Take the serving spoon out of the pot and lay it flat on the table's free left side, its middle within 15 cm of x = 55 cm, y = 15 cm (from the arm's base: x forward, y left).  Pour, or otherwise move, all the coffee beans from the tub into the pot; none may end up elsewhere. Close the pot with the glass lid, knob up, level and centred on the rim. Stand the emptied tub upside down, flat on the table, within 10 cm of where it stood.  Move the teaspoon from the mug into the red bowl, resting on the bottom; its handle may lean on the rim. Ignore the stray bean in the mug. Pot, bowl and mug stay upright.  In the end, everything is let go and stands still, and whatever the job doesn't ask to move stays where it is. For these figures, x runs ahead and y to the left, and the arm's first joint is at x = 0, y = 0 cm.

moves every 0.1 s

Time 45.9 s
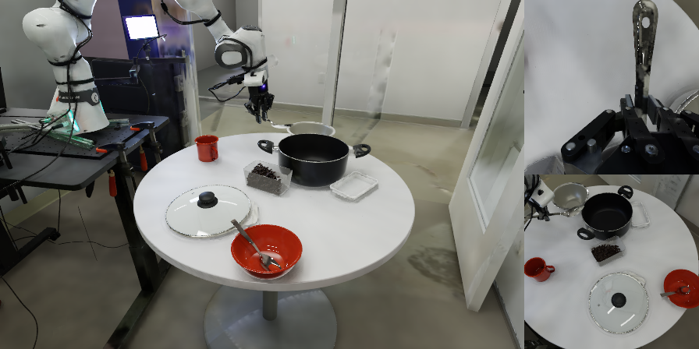C529 R499604553509599514579484559020e404467529

R465511508498476502490
R472508504498480501490
R471512506498479501490
R469515507499476501490
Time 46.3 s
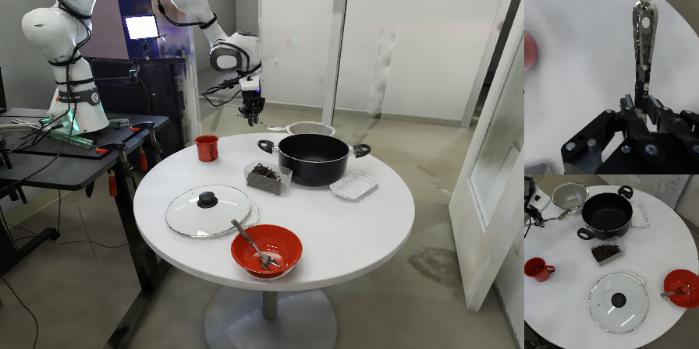C529 R490609556504599515567486573020e404466528

R475512505499480501490
R474517506500479501490
R473522507500476501490
R480519505500480500490
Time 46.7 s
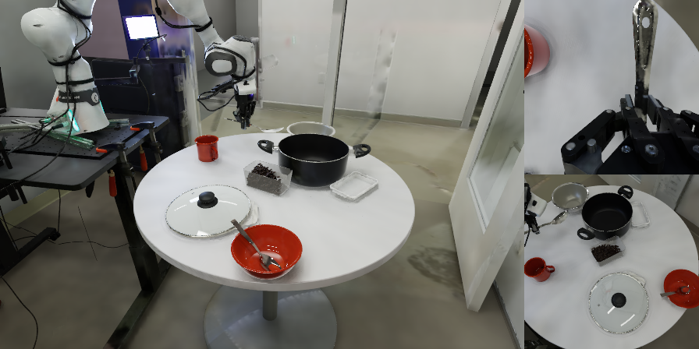C529 R482614559499599516552487584020e404467527

R478524507500479500490
R476526508500477501490
R481522507501480501490
R483523506501482500490
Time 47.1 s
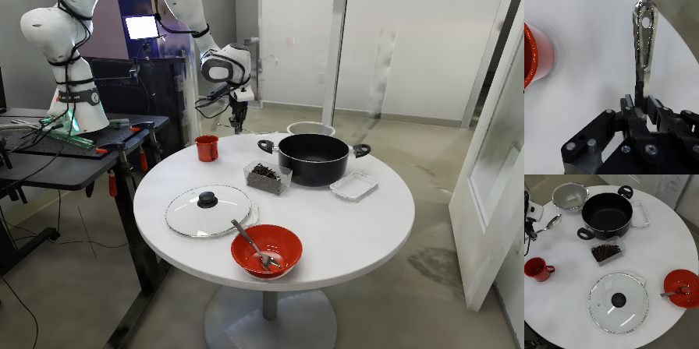C529 R475620563494599516537487592020e406469527

R487523504501484500490
R488523503500485500490
R490522503500486500490
R495516502500489499490
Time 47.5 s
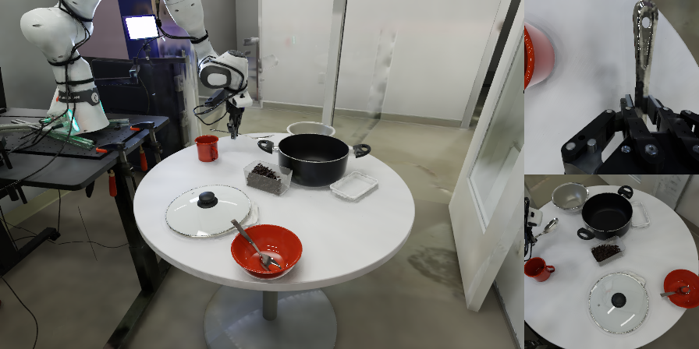C529 R470626564492598516527487595020e408473526

R499514500500492499490
R501512499500494499490
R503512499500495499490
R504513498500495499490
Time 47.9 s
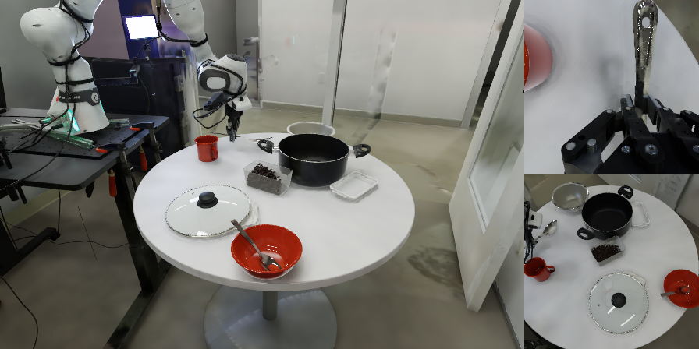C529 R469629565491598516525486596020e409475526

R505514498500495499490
R506515498500495499490
R506513498500495499490
R507511497499496499490
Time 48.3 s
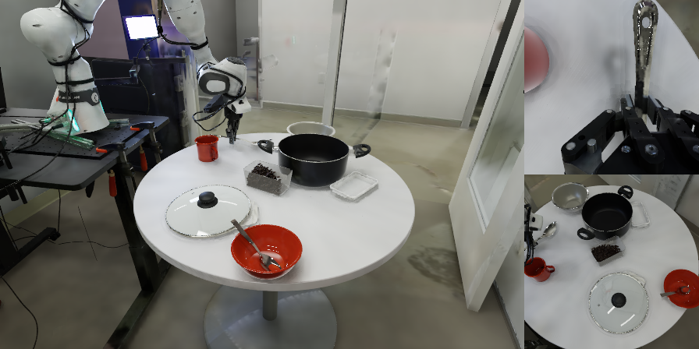C529 R468631565491598517524486596020e410476526

R507508496499496499490
R508506496499496498490
R507505496499496498490
R507504496499496499490
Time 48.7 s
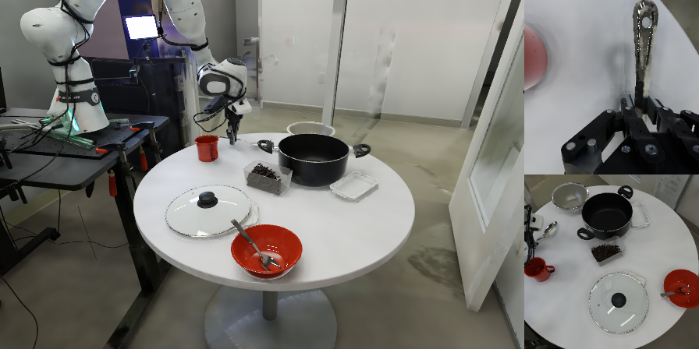C529 R469632565491598517523486596020e411477526

R505504496499497499490
R504503497
R502502498
hold
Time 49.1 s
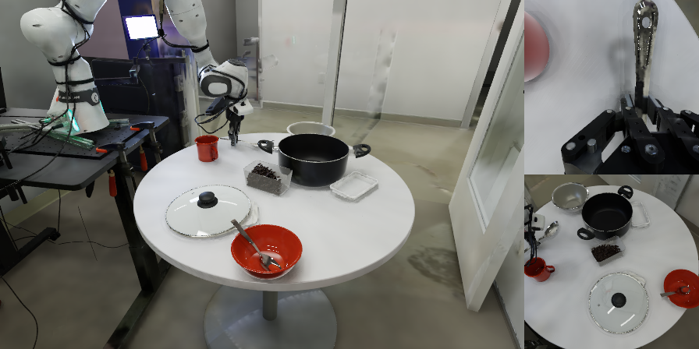C529 R470633564492598516520486597020e411478526

hold
hold
hold
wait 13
R499499500500500500516
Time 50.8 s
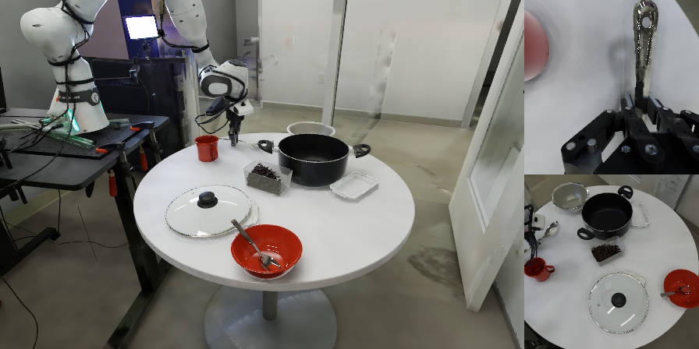C529 R470633564492598516520486597020e412479526

R499499500500500500516
R499499500500500500516
R499499500500500500510
hold
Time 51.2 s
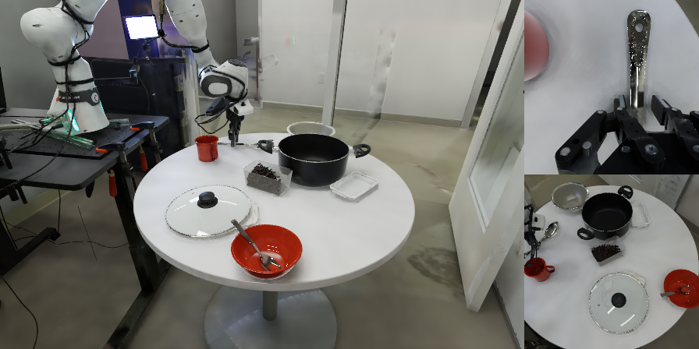C529 R470633564492598516520486597036e411478526

hold
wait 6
R500483498
R502467495
R507454479500502501500
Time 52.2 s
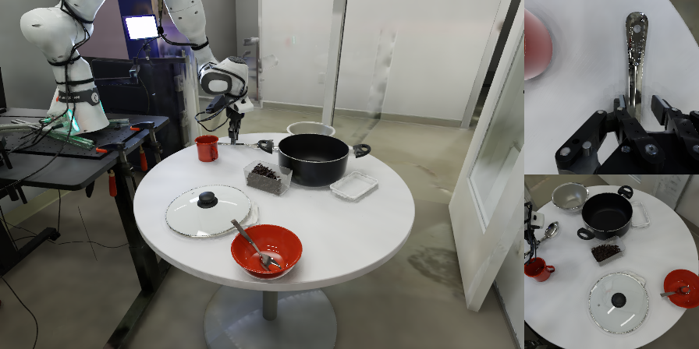C529 R471629564492598515520487597036e410476525

R511447464501504502500
R512453455501506502500
R512462454502506502500
R510471459502505502500
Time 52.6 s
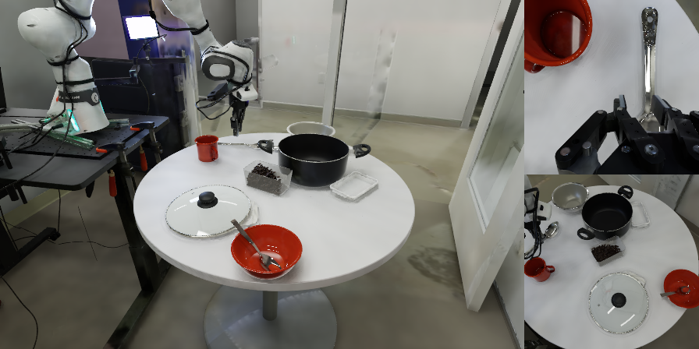C529 R475615550491598515525488596036e404467519

R506483476502503502500
R508485479502503501500
R511484478503504501500
R515480471503505501500
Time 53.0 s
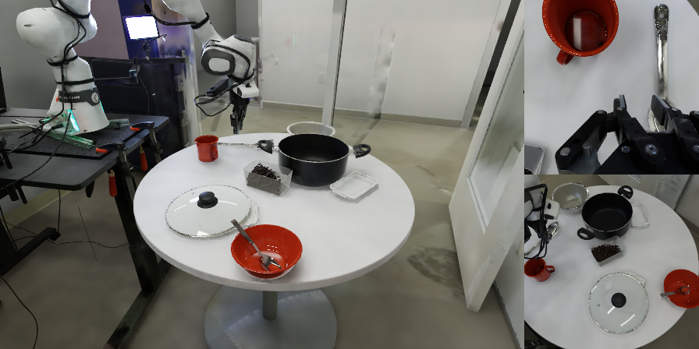C529 R476610541490598515529489595036e401464515

R514484477503504501500
R517485474503504501500
R518487472503504501500
R521486467503504501500
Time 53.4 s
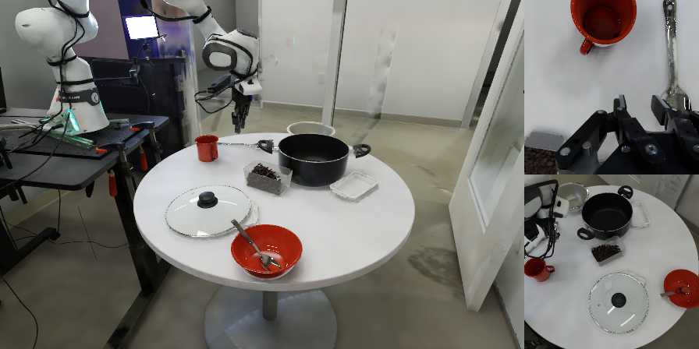C529 R479605530489598516533489594036e398462512

R518490475503503501500
R519493471503503501500
R520496468503504501500
R523497463503505501500
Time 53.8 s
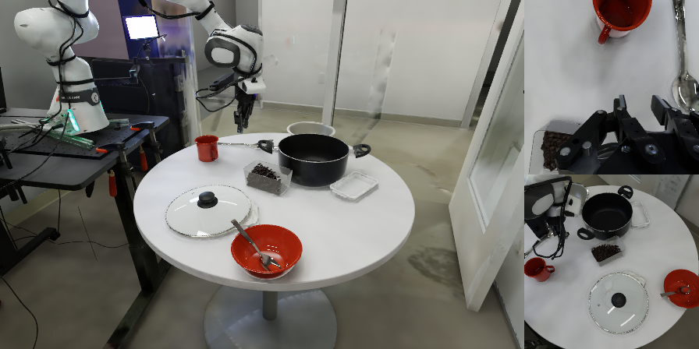C529 R482601521488598516536489593036e398462509

R520500472503504500500
R522504470503504500495
R523508468503504501495
R526510462503504501500
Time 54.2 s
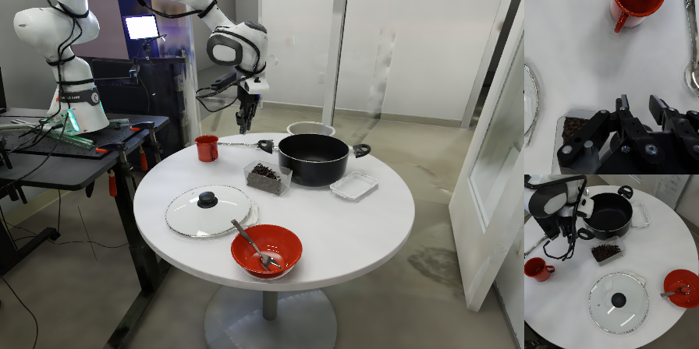C529 R485599510487598516540490591031e398464506

R524511471503503501500
R525512469503503501500
R526513467503504501500
R528513461503504501500
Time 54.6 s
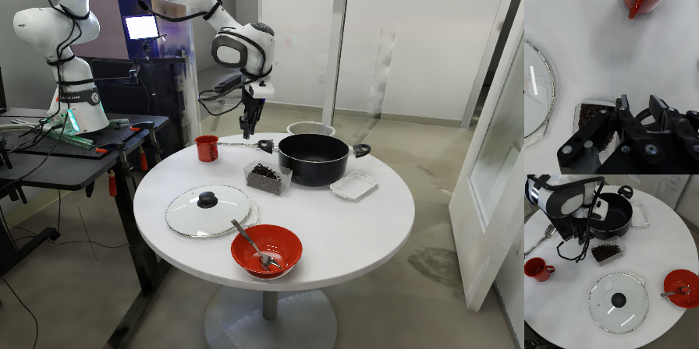C529 R488599500486598517543491590031e400467502

R524512470503504500500
R525513468503504500500
R525514466503504500500
R527514460503504501500
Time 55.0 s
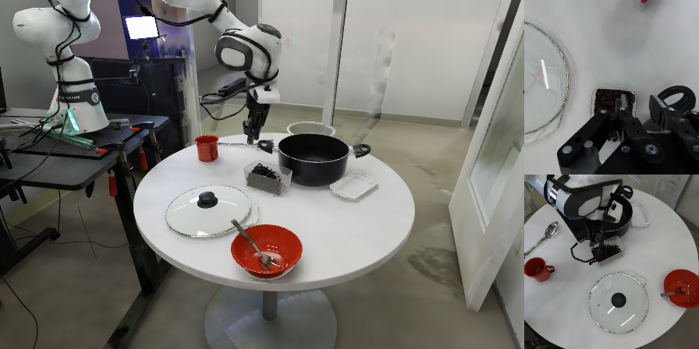C529 R492600489485597517547491588031e402472499

R524514469503503500500
R525515467503503500500
R526516465503504500500
R526516463503504500500
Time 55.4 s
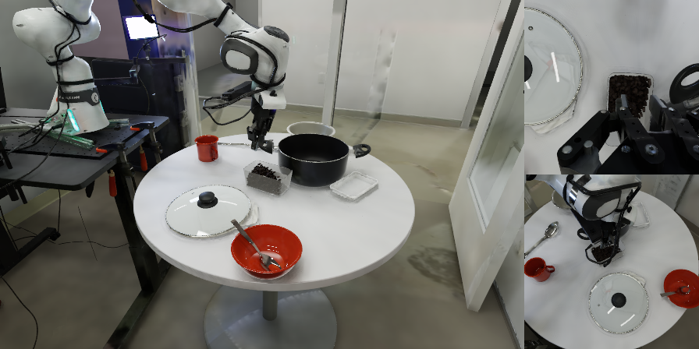C529 R495600479484597518550492586031e404478495

R524516468503503500500
R523516472503503500500
R521516476503503499500
R520515479502502499500
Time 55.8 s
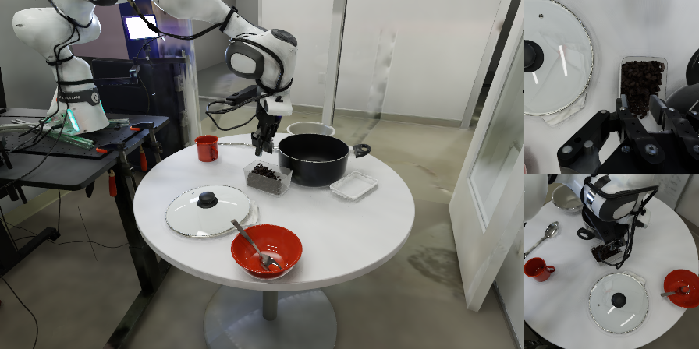C529 R499601470484597519553492585031e406485493

R518515482502502499500
R517514485
R515514487
R514513488
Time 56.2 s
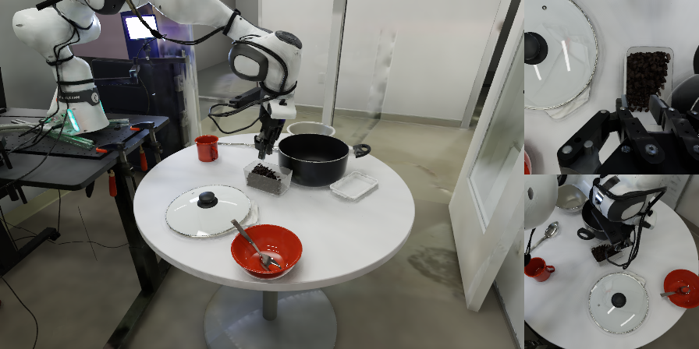C529 R501602466484597519554492584031e407490491

R513513488502501499500
R512513488
R512513490
R510513493
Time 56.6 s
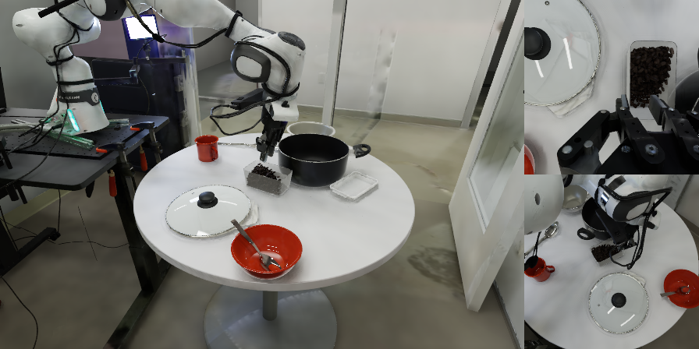C529 R502602464484597520555492583031e408493491

R509513495
R508512497
R507512497
R507511498
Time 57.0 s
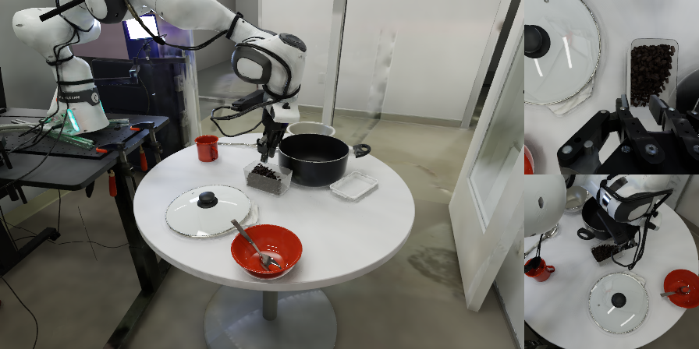C529 R502603463484596520555492583031e408495491

R507510498
R506506498
R505502498
R504498499
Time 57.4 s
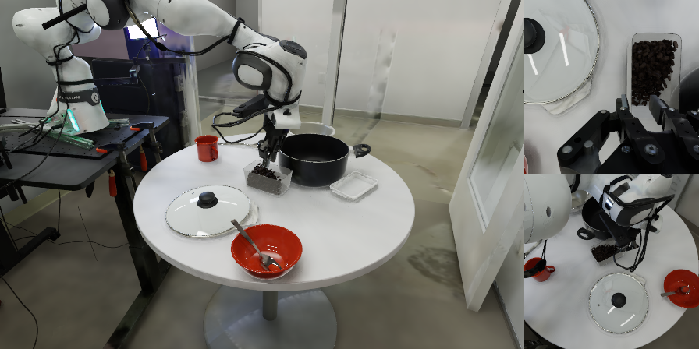C529 R504606462485596522555490583031e409499490

R502497500
R500497500
hold
R498500500
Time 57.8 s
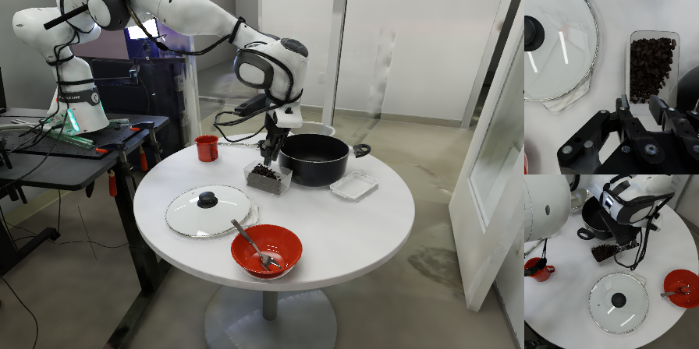C529 R505606462485597521554490583031e410499491

R498500500
R498500500
R498500501
R498500501
R498500501
R498500501
R498500501
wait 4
R500498500
R500498500
R500513502
R501528504500499500500
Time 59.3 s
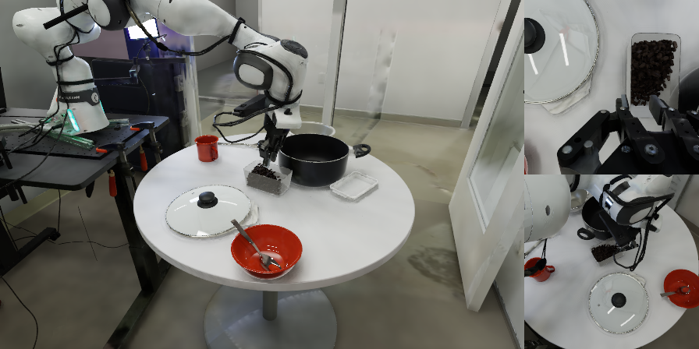C529 R504607463484596522554490583031e410499491

R501527503
R504538504
R506545504499498498500
R507538503
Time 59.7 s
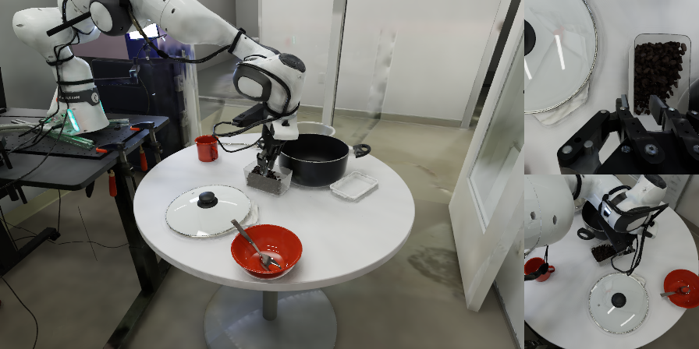C529 R502615465483596523554490583031e410503491

R507536502499498498500
R508534500
R509525497498498498500
R510518496498498498500
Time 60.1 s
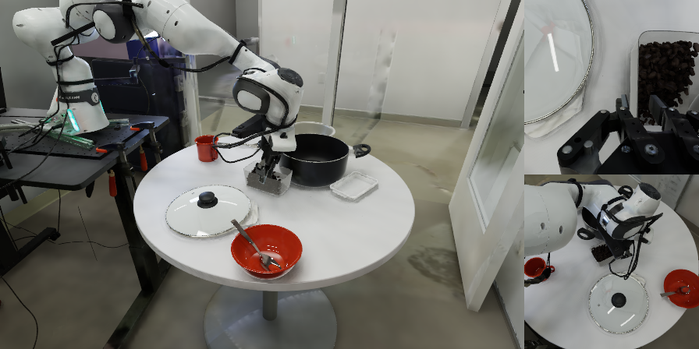C529 R501623467483596523554490583031e411507491

R511512495498498498500
R511508494498498498500
R510507494498498498500
R509508495498498498500
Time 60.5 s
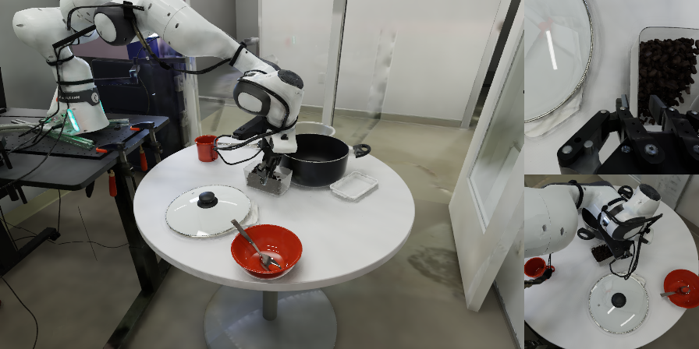C529 R502624467483596523554489584031e411509491

R508507495498499498469
R508504494498499498469
R508499494498500498471
R506496494498500499480
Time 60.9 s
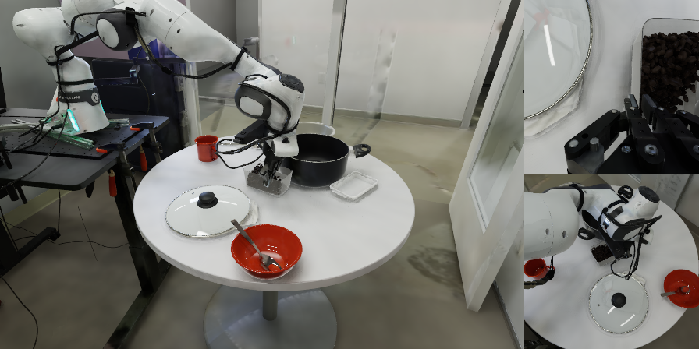C529 R503626466484596522553490584007e412512491

R503496496499500499489
R502496499
R500497501
R499498501
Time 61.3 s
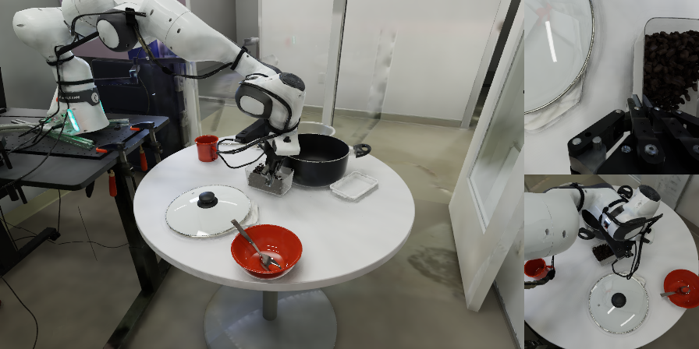C529 R504625465484597521553490584003e411511491

R499498501
R499498501
R499498501
R499498501
R490488491
R482479481
R477459477
R474442477
R479429488498503501497
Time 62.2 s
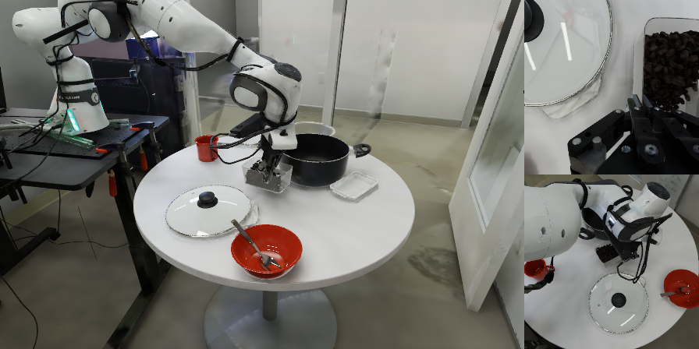C529 R502616457487597520553490584003e409504489

R483422501496506500497
R487428513493512500497
R488438518490517499497
R489449518488520498497
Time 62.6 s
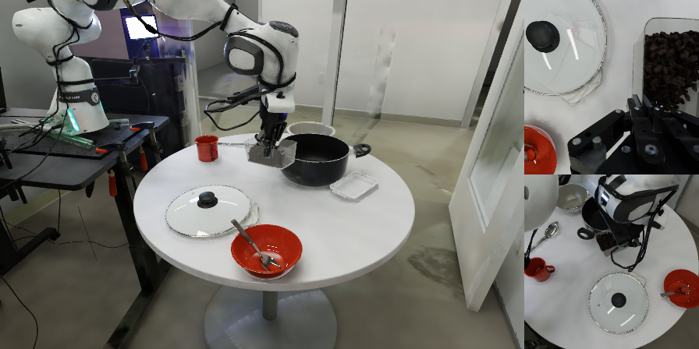C529 R504595458492599514562494578003e405486491

R489456516486521497497
R491464517485522496497
R494468518485523495497
R498476523486523494497
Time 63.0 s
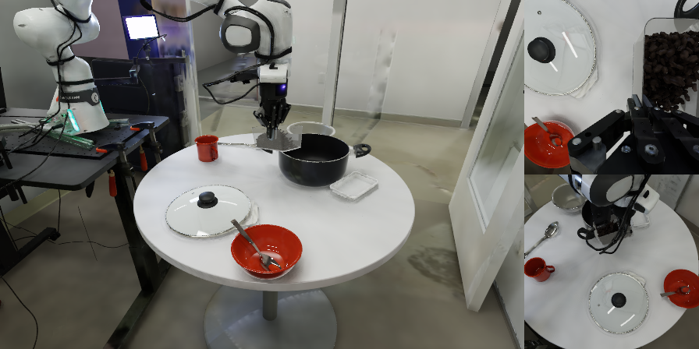C529 R506585462499600501577500564003e402473499

R503483527487523494497
R507490531487523492497
R511494532488523491497
R505497522491517494497
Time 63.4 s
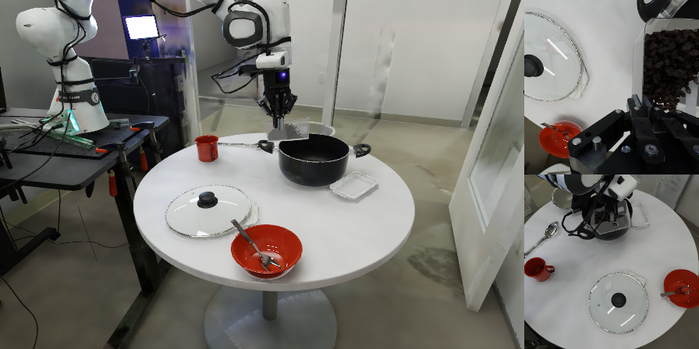C529 R512582472506599488589500546003e403469508

R504496519493515494497
R504494514493514494497
R505493512493514493497
R502493510495511495497
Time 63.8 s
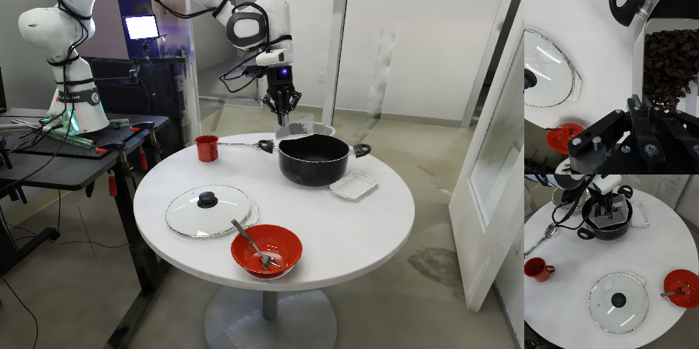C529 R516581478510597480594498535003e404468514

R501494510496510496497
R500494507496509496497
R500494505496508496497
R500495506497507496497
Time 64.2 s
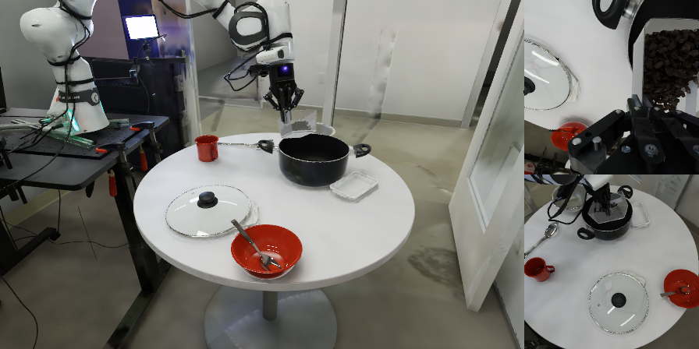C529 R518580481512596475596495528003e404468518

R499496506497506497497
R499497506497506497497
R499497505497506497497
R498498503498505497497
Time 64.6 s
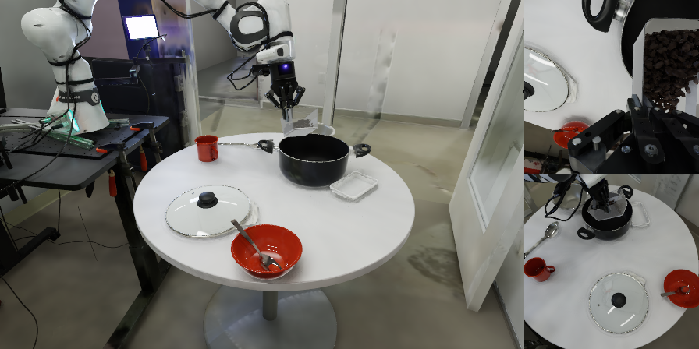C529 R520579483514595472597493523003e405468520

R497498501499504498497
R496499499
R495499497
R495499497
